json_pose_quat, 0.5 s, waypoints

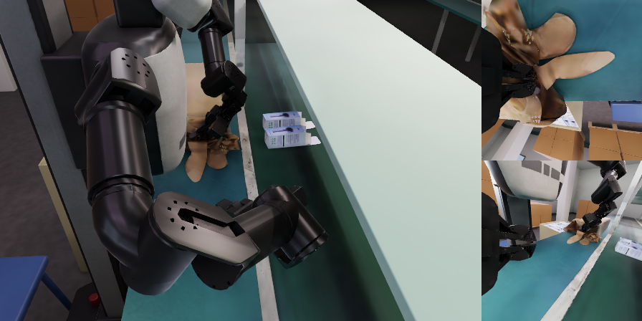R 175 -121 170, -42 78 -47, 39 -31 -87, 3. L 105 388 73, -55 33 -77, -77 16 62, 1. Camera 181 -809 818, 6 81 -58, 100 -7 0
{"right": {"position": [0.175, -0.121, 0.170], "rotation": [0.509, -0.806, -0.292, 0.077], "gripper": 0.003}, "left": {"position": [0.105, 0.388, 0.073], "rotation": [0.129, 0.567, -0.749, -0.317], "gripper": 0.001}}

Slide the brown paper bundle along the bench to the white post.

{"right": {"position": [0.176, -0.122, 0.169], "rotation": [0.509, -0.807, -0.291, 0.077], "gripper": 0.004}, "left": {"position": [0.104, 0.404, 0.073], "rotation": [0.124, 0.577, -0.737, -0.330], "gripper": 0.003}}
